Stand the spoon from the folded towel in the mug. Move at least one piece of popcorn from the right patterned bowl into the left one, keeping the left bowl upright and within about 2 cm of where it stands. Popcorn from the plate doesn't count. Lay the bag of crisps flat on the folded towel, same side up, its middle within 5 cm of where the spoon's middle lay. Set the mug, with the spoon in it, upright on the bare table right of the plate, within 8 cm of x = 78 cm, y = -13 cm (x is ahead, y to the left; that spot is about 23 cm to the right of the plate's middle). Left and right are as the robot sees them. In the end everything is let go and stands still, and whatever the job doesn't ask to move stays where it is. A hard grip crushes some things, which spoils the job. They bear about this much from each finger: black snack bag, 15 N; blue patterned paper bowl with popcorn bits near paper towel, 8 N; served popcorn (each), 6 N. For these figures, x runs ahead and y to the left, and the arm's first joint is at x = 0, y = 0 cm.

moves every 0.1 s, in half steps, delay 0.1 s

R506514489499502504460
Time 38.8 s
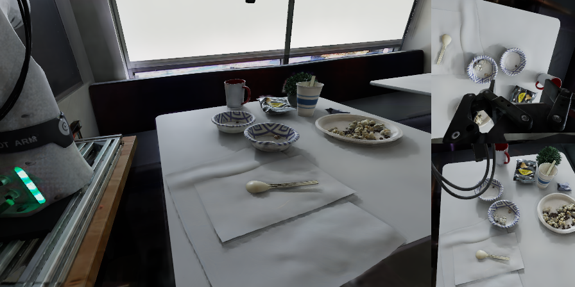C527 R514488393488597519458478588087e413400337

R513530476496504507460
R526562450491508514460
R540588426487512521460
R553612405484516527465
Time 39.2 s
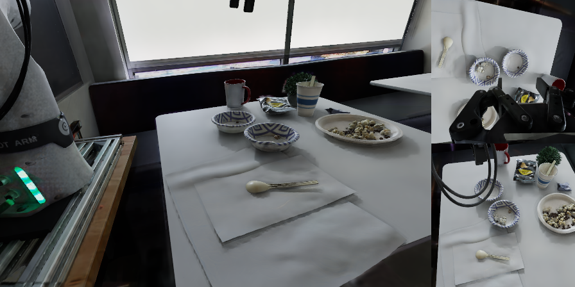C527 R516493390485597517461478589059e417400338

R563626395481518532475
R573632391480518534485
R576632391481516535495
R577632393479516536500
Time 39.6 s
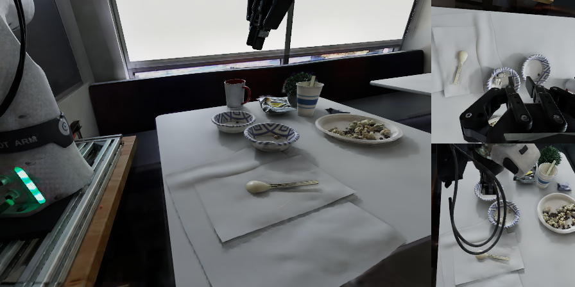C527 R522511374473596512473481595029e432403342

R577630393481516538500
R577628393479516539500
R577628393478516538500
R579630391478516538500
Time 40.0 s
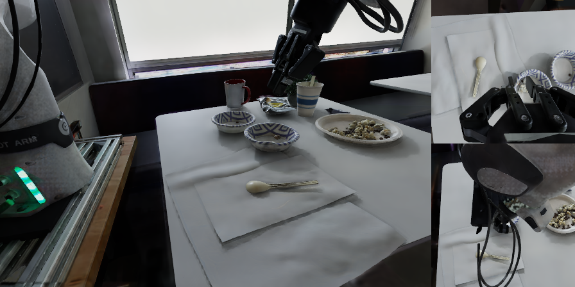C527 R531531358458590506485486598029e455412345

R579630391478518538500
R576620400478518535500
R571612407481516532500
R559584429484512527500
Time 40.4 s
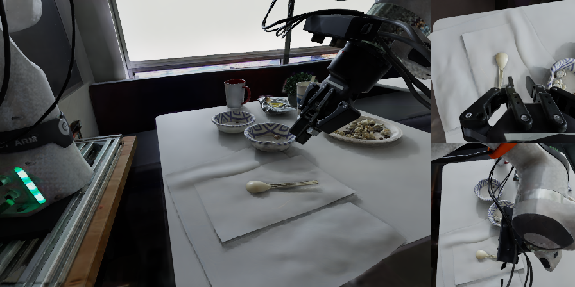C527 R539551343444583503496493600029e476429345

R549560447487508521500
R537528470490506513500
R527506485493502507500
R519492493493502504500
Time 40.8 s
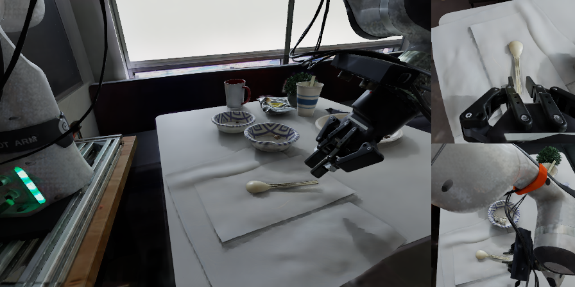C527 R544562335437577502500497600029e487444343

R511484495494502503500
R509486495494502503500
R504488493
R503494494
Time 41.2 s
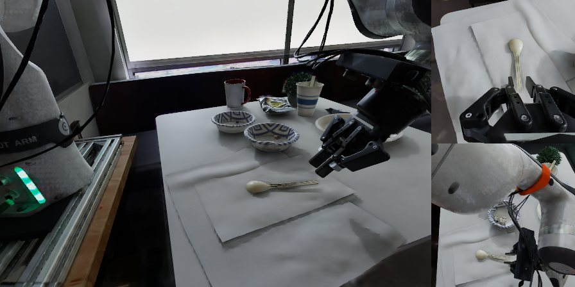C527 R545561335437577502501499600029e488446343

R501498496
hold
hold
hold
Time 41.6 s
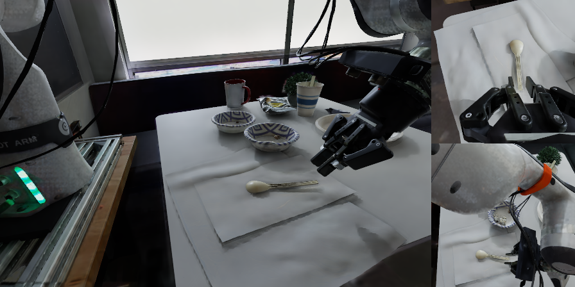C527 R546560335436577501501500600029e488447343

hold
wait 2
R490514510
R481532515
R476546518
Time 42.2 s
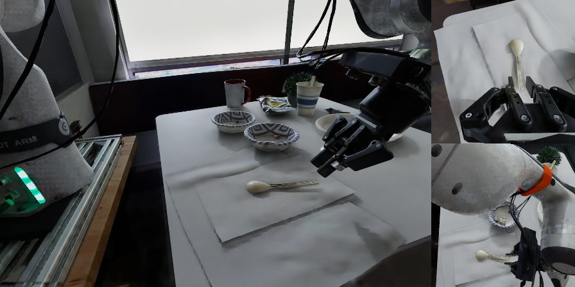C527 R546561335436576501501500600029e488447344

R474558519501502499500
R477556517
R481550512
R487534512
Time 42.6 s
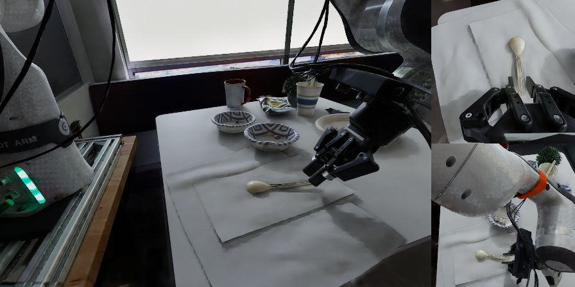C527 R542568335434575499500501600029e489449345

R493520513504504496500
R495510515504504496500
R498506516504504496500
R498506516504504496500
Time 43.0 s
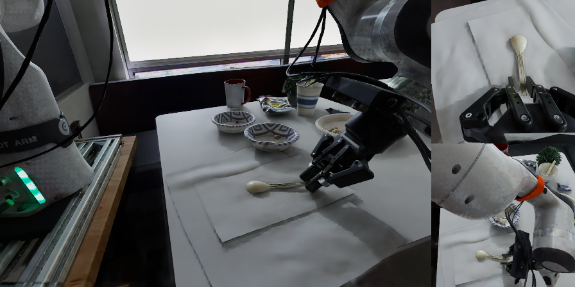C527 R542570335434575499500502600029e490450345

R498506516504504496500
R496506513504504496500
R494502508
R494498506
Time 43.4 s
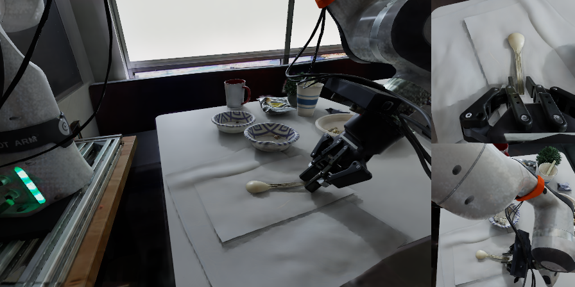C527 R542571337435576501502500600029e489450345

R494494503
R496492501
R497494500
R500496500
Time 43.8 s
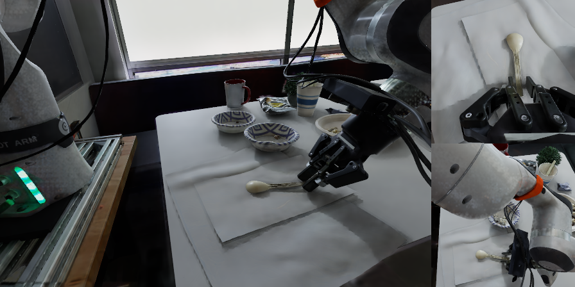C527 R541571337436577502502500600029e489449345

hold
hold
hold
hold
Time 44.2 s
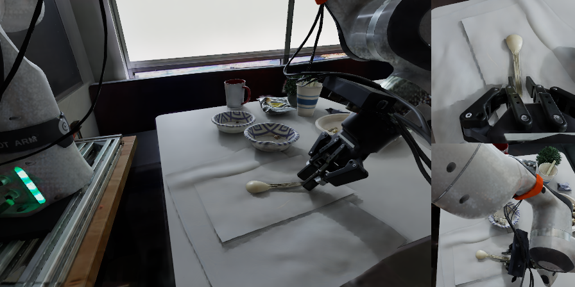C527 R541570337436577502503499600029e489448344

hold
R501502499499498501470
R501502499499498501470
R501502499499498501473
R503502497499498501483
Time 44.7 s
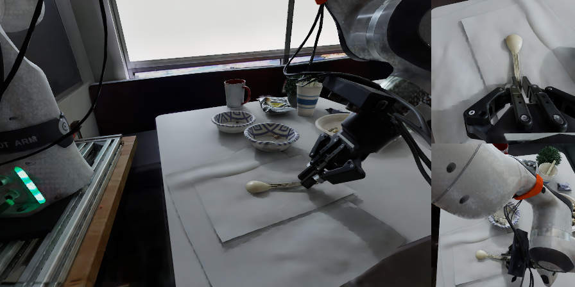C527 R541570337436577502503499600013e489448344

R501502496499498501490
R501502496499498501490
R501502496499498501490
R501502496
R501502496
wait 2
R501480499
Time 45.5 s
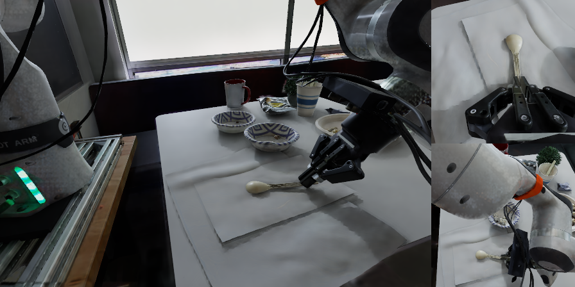C527 R541570337436576502502499600010e489448344

R503458500
R501416521499502496490
R499378540499502493490
R494366589498504483490
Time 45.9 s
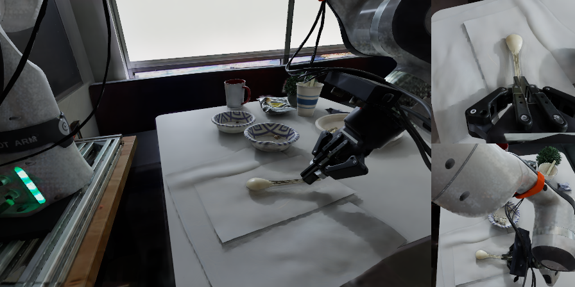C527 R543565338436577501502500600010e487445346

R485368631496504476490
R473388668496506470490
R465410686498508466490
R459426689499510465490
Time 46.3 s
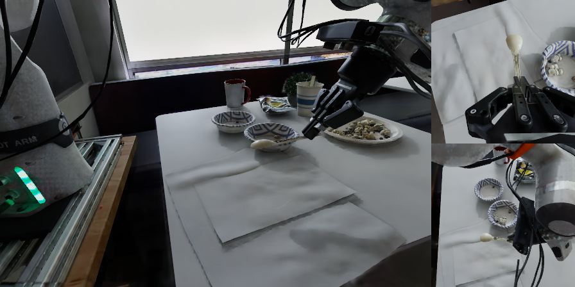C527 R546550355444583499502503600010e480435350

R460434683502510465490
R463436675502512465490
R465434672502512465490
R468432669502512465490
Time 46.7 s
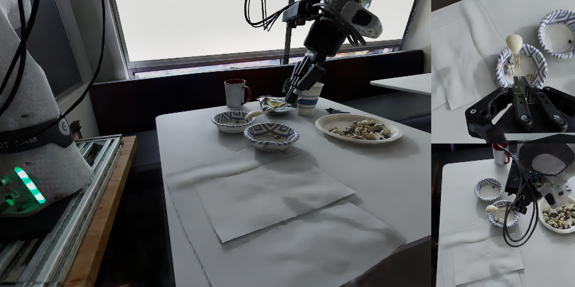C527 R544540384459591498505505600010e469424358

R470432671501512463490
R473432668499510465490
R474434664499510465490
R478436662498508463490
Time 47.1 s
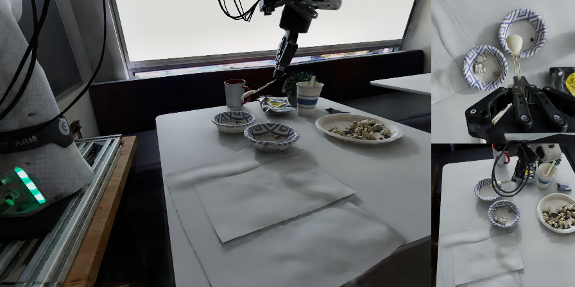C527 R542530416478597498510504599010e459419365

R484436662498508463490
R487436665498510463490
R487438668497510462490
R478446671497510456490
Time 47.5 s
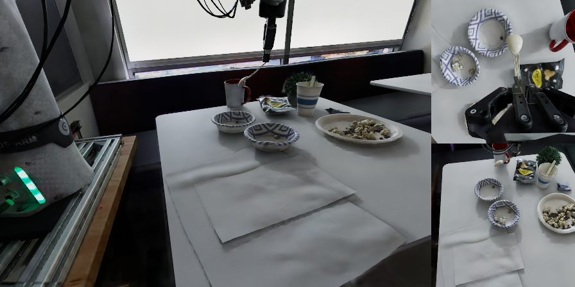C527 R539522438494600497514504599010e454418370

R472456676497510450490
R463474666495510446490
R459486653495510446490
R468494614498510455490
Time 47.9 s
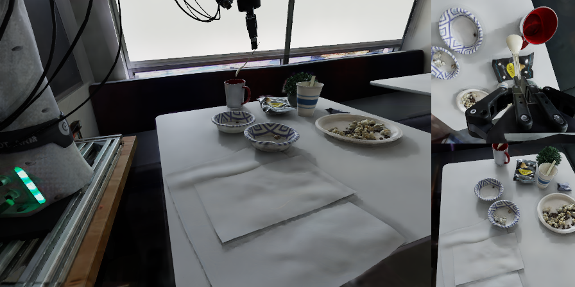C527 R533514464519598493519503598010e448419378

R480498583499508465490
R499498542502506479490
R511498517503504489490
R517496503503502494490
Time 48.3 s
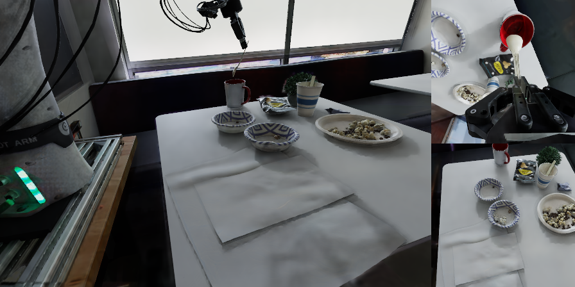C527 R528514477535593490523502597010e443421385

R514496500
R507496502
R501500504
R499500504
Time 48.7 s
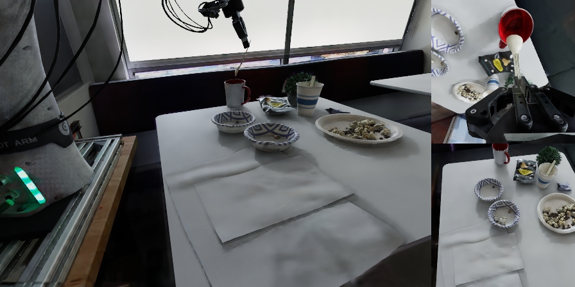C527 R530514476536593490524501597010e443422385

hold
hold
hold
R497502497
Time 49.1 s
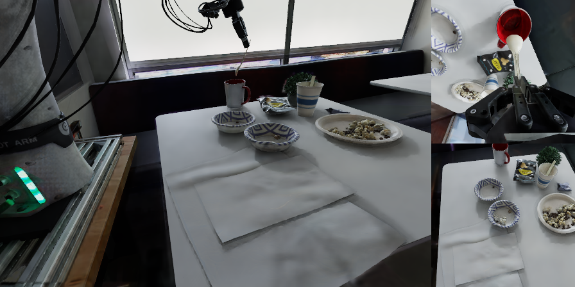C527 R530514477537593491523500597010e443422386

R499502496
R499502496
R497502497
R496502499
R496502499
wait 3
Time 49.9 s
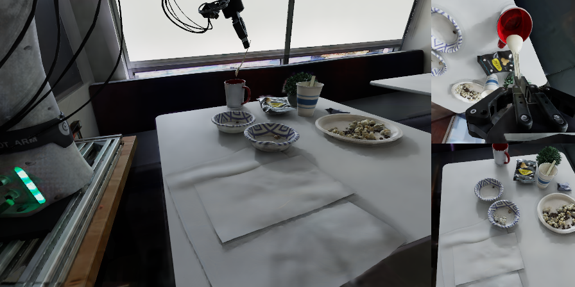C527 R530514477537593491523500597010e443422386

hold
R493516501500500500490
R490534504500500497490
R480566508499500493490
R477590511496500487490
R477604511495500483490
R477610511493498481490
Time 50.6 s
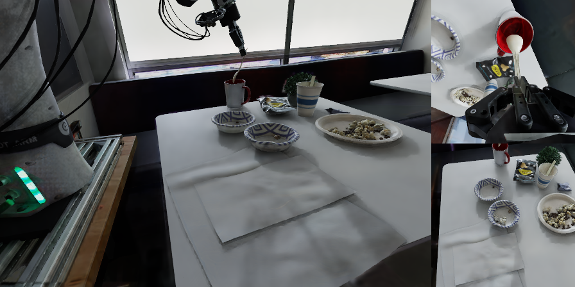C527 R526523478538592491524499597010e442423387

R483598508493498481490
R487586507495500483490
R494562506496500484490
R501544504497500489490
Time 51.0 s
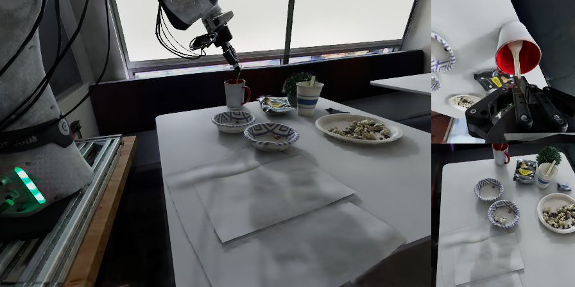C527 R522538479544589489524500597010e441427393

R507522504497498491490
R511508503499498493490
R513498502499498493490
R511496503500498494490
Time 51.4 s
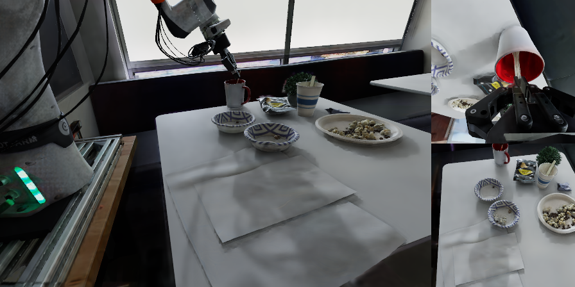C527 R521543479546588488524500597010e440429395

R508498503
R507498502
R506500500
hold
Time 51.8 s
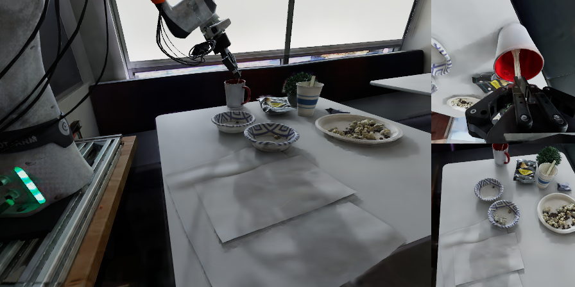C527 R522542479548587489523500597010e440429395

hold
R501502501499500499526
R501502501499500499526
R501502501500500500525
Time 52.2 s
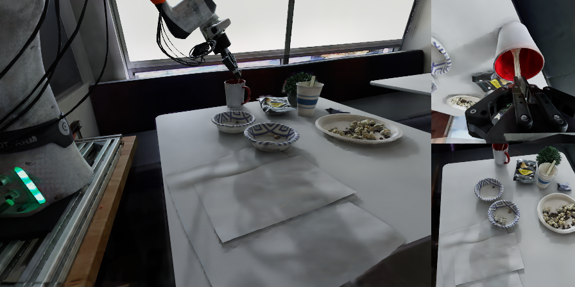C527 R522542479549587489523500597019e440429395

R501500501500500500516
R501500501500500500507
hold
hold
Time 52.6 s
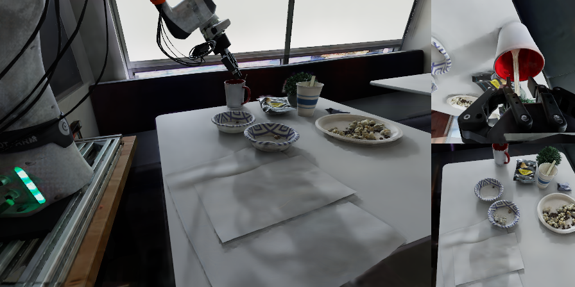C527 R522542479549586488523500597036e440429395

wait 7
R493486510500502506500
R483474517500502508500
R477480542501502527500
R470492562500502547500
R480516563499502551500
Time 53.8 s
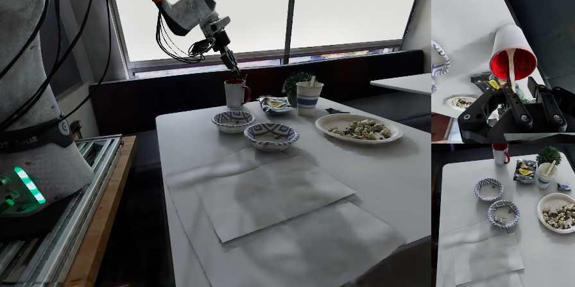C527 R520540483544589489524500597036e441430395

R497540558500500547500
R511560537499500534500
R511570520500498523500
R507566510497498514500
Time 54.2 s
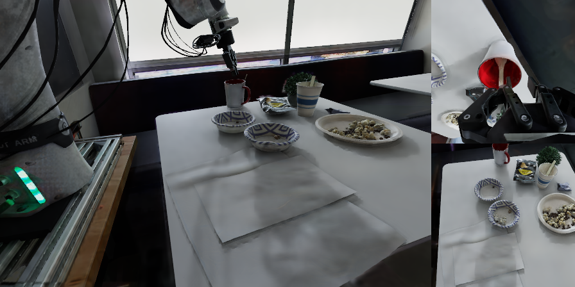C527 R519544489527596490525503597036e447437398

R503554506498498510500
R498532507500498508500
R497514508503498509500
R497502508503498509500
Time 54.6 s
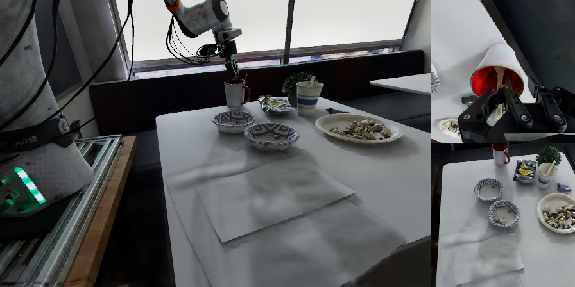C527 R521552489525596488525506597036e450443401

R496496507503498509500
R494496506503498509500
R494498503501498507500
R496500501501498507500
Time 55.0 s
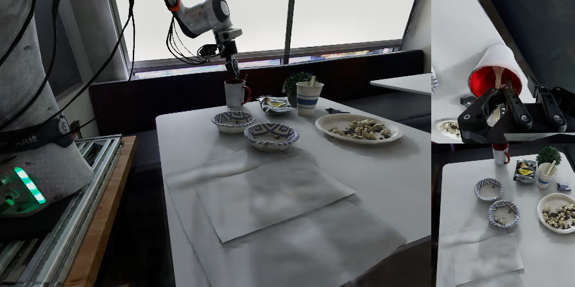C527 R521552490524596489525505597036e450443401

hold
hold
hold
hold
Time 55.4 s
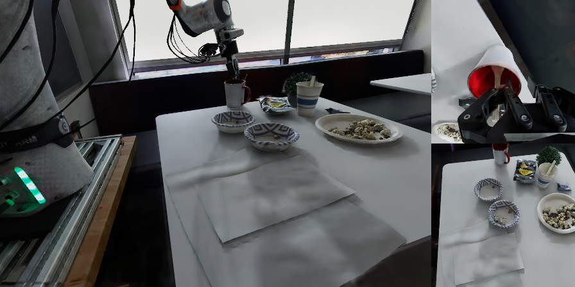C527 R521552490522597490524505597036e451443400

hold
hold
hold
hold
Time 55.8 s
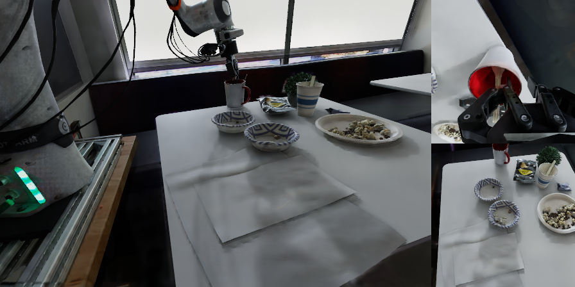C527 R520552490522597489524505597036e451443401

R501500499499500499464
R501500499499500499464
R500500500499500499467
R500500500500500497477
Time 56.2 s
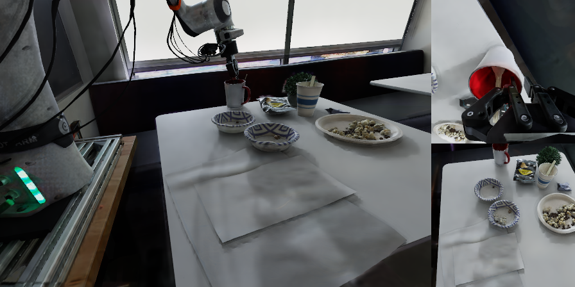C527 R520552490522597489524506597012e451443401

R500500500500500497487
R500498500500500497493
R500498500500500497494
R500498500500500497494
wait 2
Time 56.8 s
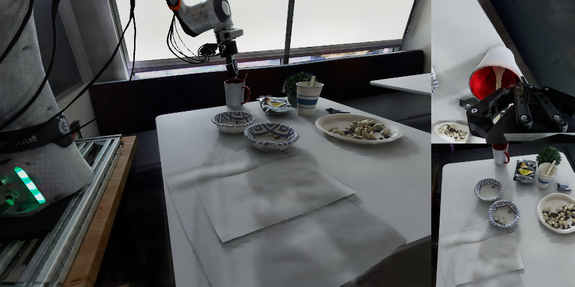C527 R520552490522597489524506597006e451443401

hold
R504500499
R504478499
R504456499
R509410489
R515366480
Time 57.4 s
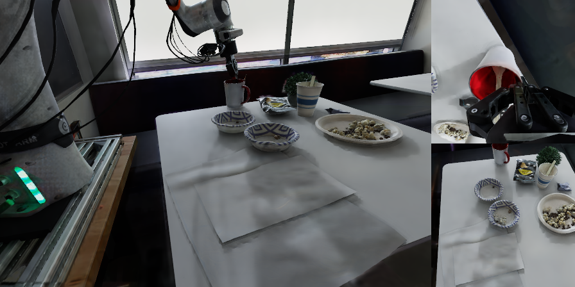C527 R520551491522597489524505597006e450443400

R540358434
R562368394
R582414352
R591456324496498507494
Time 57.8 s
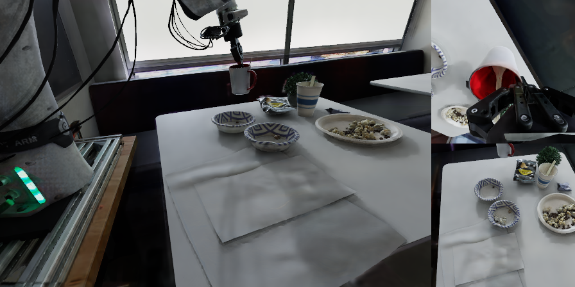C527 R528534485525596490526504597006e450435395

R590484317498496507494
R586496324501494507494
R580496332503494506494
R575490336503494506494
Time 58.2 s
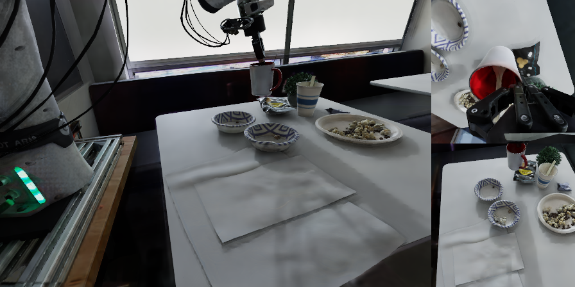C527 R546533459524596487527506596006e454428385

R577486340506494506494
R577484343506494506494
R580484343507494504494
R582484346506494503494
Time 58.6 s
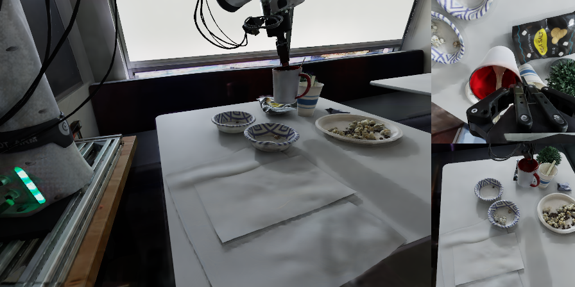C527 R561534435523596486527507596006e458425377

R584486348506494503494
R585486352506494503494
R586486353506494503494
R592488356506494503494
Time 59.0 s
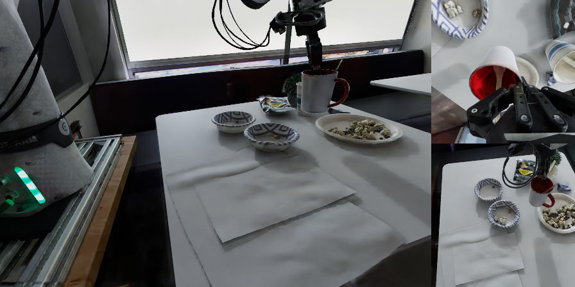C527 R576534410523596486527507596006e463424369

R598490356504494501494
R606494359506494500494
R615496362506494500494
R622500364506494500494
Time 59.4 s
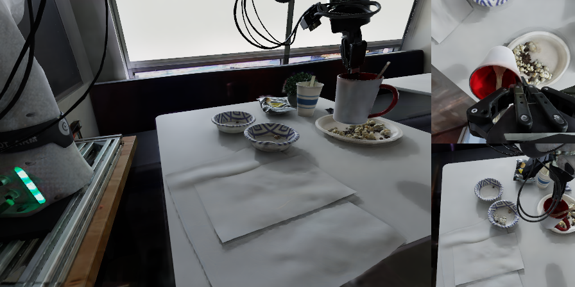C527 R588533386522597487527507596006e469426362

R622508367504494499494
R620516371503494500494
R601546397504494501494
R586572420504494501494
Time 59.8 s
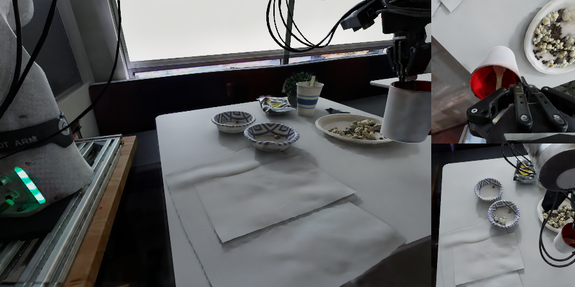C527 R603535363523596487527507596006e477433355

R563586453504494501494
R550588477504494501494
R538566499506494500494
R534544509507496499494
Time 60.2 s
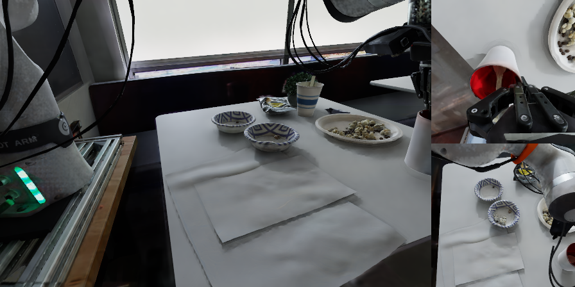C527 R610548352521597486526508596006e485443352

R528516512509496497494
R522498509507496496494
R517498506507496499494
R515498505507496499494
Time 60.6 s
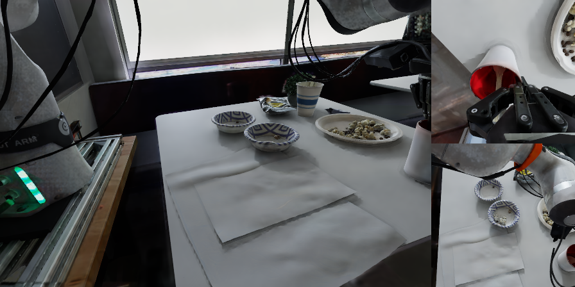C527 R612552353521597486526508596006e487447353

R514498506507496499494
R514498506507496499494
R511498503506496500494
R510498502
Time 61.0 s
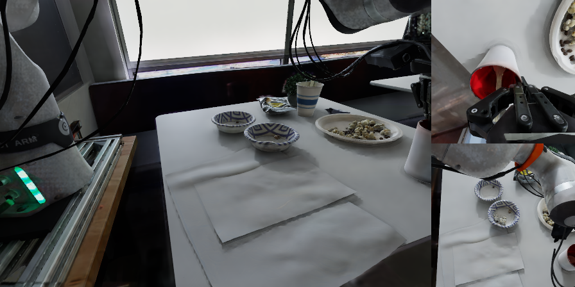C527 R612552354522597488525507597006e487447352

R506500500
hold
hold
R496500501
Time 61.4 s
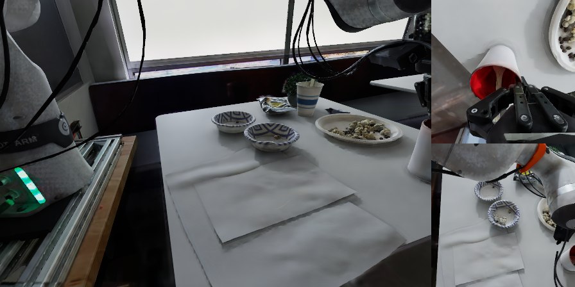C527 R614552354522597490524505597006e488448351

R496500501
R496500501
R496500501
R496500501
R496500501
R496500501
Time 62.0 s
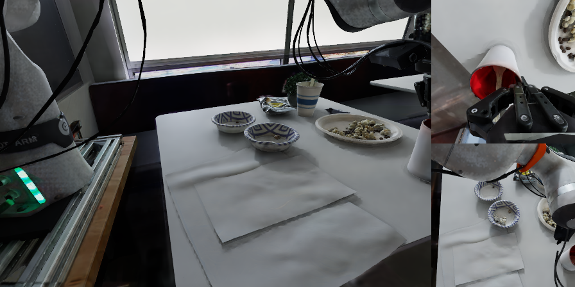C527 R614552354522597490524505597006e488449351

hold
R497500500500502500536
R497500500500502500536
R497500500500502500534
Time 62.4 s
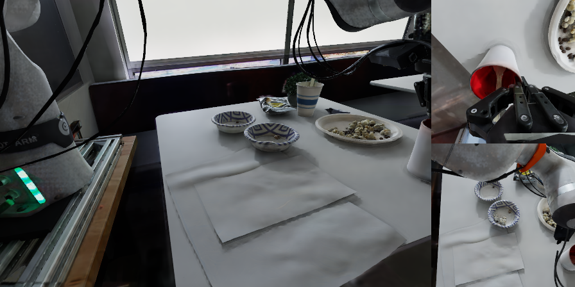C527 R614552354522597490524505597012e488449351

R497502500500502500525
R496502499500502500515
R497500497500502500506
R497500497
